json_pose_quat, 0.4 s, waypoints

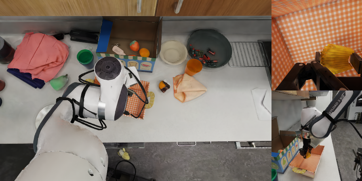R 610 132 87, 13 5 -99, 15 99 6, 59. Camera 416 -4 795, 29 9 -95, 30 -96 1
{"arm": {"position": [0.610, 0.132, 0.087], "rotation": [0.061, 0.077, 0.995, 0.027], "gripper": 0.059}}

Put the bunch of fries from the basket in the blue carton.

{"arm": {"position": [0.656, 0.140, 0.155], "rotation": [0.132, 0.319, 0.934, 0.088], "gripper": 0.018}}
